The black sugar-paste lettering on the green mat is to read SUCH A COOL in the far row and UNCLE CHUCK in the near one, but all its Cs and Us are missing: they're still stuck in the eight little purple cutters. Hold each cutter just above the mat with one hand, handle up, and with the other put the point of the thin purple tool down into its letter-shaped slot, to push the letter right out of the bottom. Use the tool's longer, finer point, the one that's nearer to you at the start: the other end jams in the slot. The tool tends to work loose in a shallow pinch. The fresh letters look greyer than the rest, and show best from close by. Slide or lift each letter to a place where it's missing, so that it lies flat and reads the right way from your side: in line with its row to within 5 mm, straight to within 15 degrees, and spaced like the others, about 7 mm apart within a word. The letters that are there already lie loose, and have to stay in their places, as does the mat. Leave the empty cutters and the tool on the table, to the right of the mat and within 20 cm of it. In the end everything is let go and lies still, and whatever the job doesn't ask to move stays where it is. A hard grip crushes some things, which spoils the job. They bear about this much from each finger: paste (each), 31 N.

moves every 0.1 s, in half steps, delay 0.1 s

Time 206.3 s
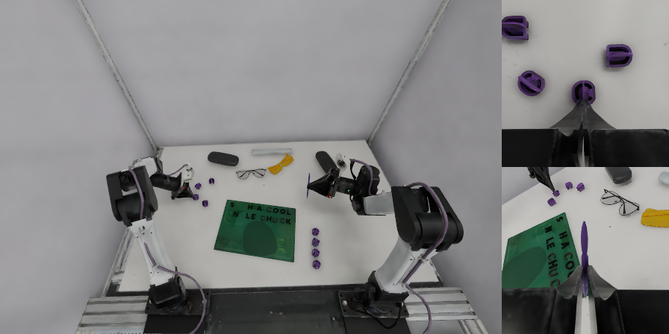C549 R553670375408508539539530587006 L433696385576564511513501401001

hold
L500476494498500500500
L503454488494500498500
L498436508498494500500
L492426530506490502500
L506442532506476502500
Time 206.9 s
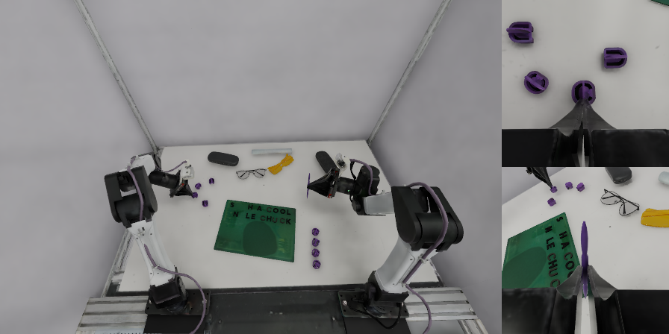C549 R553670375408508539539530587006 L433690385576564512514502401001

L525462523502466500500
L552484505498456496500
L572498496496450494500
L576508498498444494500
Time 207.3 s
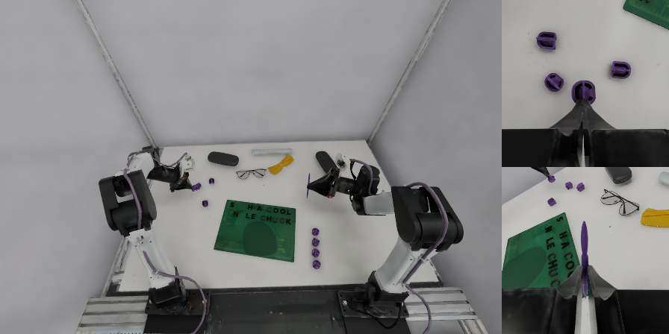C549 R553670375408508539539530587006 L436682385572565524528504404001

L572506508500440494500
L565506515504436496500
L563506517504434496500
R471500512502502500495 L559508517504434496500
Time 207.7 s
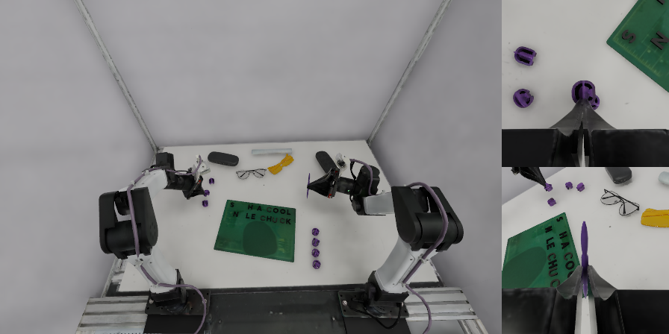C549 R553670375408508539539530587006 L450682379565566538549501413001

R445498523504504500495 L555506519504436496500
R440498527506506500495 L537504524506446496500
R430502532504504502495 L529506524506450496500
R432510534502504502495 L523506521506454496500
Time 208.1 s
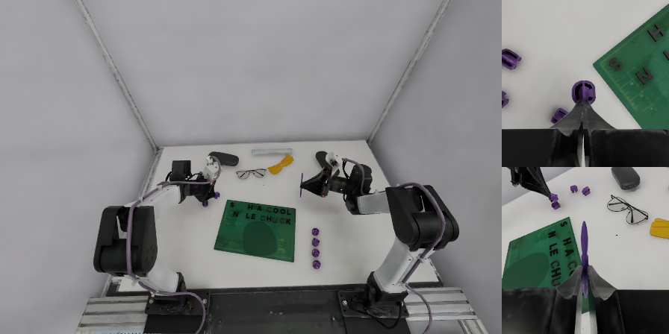C549 R545668376407507536537528589006 L460683377555566551568500427001

R422514536500502502495 L527510513506454496500
R432512528 L525508513506464498500
R430510528502502500495 L525506513508462498500
R430510530502504500495 L525504513508462498500
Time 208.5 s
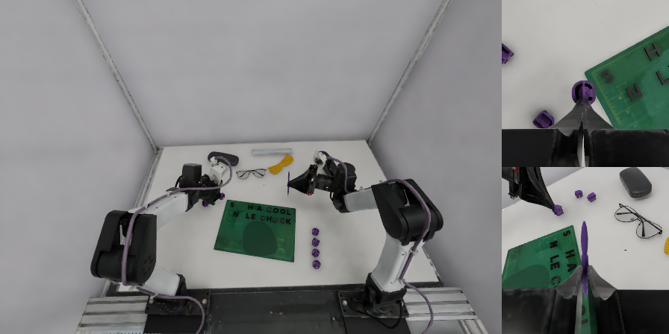C549 R533669378406506534534527590006 L465683376546567558579499439001

R420512534502502500495 L532506508508460498500
R433516526 L526506507508464496500
R431518526500502500495 L524504509508462496500
R430518528498502500495 L522504509508460496500
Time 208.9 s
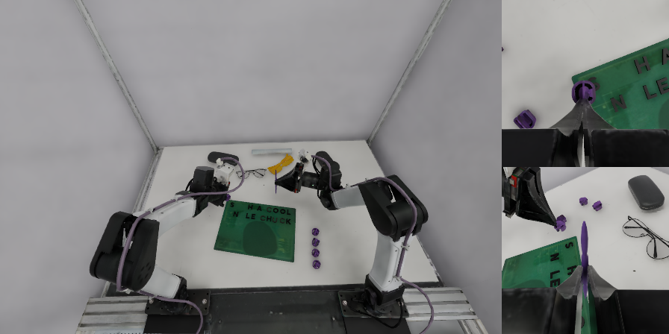C549 R521669380405505531531525592006 L471684374538567564586500449001

R418518532500500500495 L530504508508460498500
R431520526 L526504507508466498500
R429522522496500500495 L528504509510466497500
R429522524496502500495 L529504512510466497500
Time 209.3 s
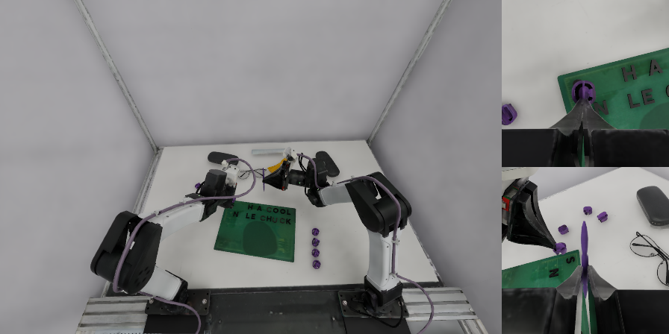C549 R509669383404503527527523593006 L477684372530568567592500460001

R416520528500500500495 L540504510510466497500
R431522524 L537504512510470497500
R431522516500500500495 L539504520510474495500
R441522517500502500495 L539502526512476495500
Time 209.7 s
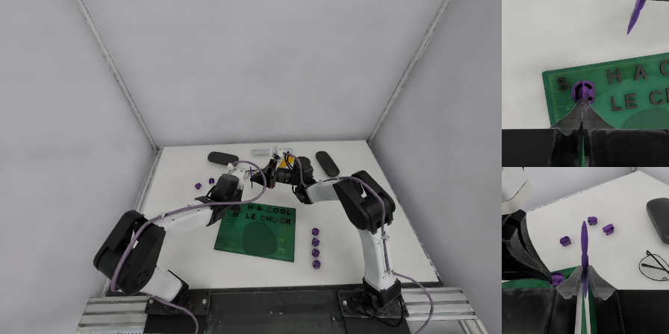C549 R497668385403501524524521595006 L483684369523567570595500469001

R443520519502502502495 L544496530514480493500
R463520516 L536494530514484495500
R478530505 L522504533514486495500
R492536498496504498495 L510514535512488495500
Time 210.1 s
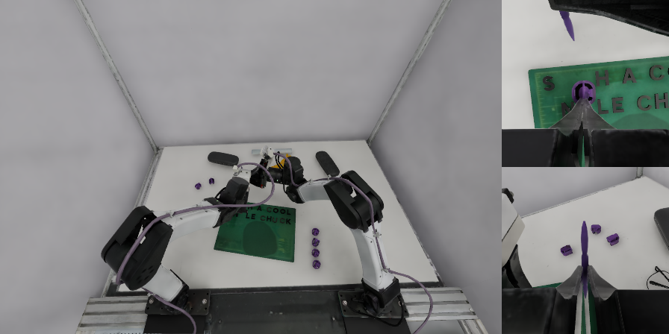C549 R489669386403499522522519596006 L487686368520567572596500473001

R496538496496506498495 L508520532512490495500
R496540494496504498495 L508522528510492497500
R496544492496504498495 L505522522510492497500
R501550490494504496495 L501528518508492498500
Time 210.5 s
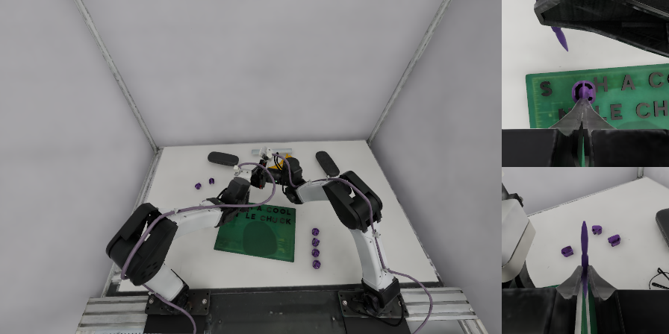C549 R488669385403499523522519596006 L488687369519566573597500475001

R503554488492504496495 L497532514506492500500
R503554488492504496495 L495538510504494502500
R501552488494504496495 L494542508502494502500
R500548492494504496495 L494536508504494502500
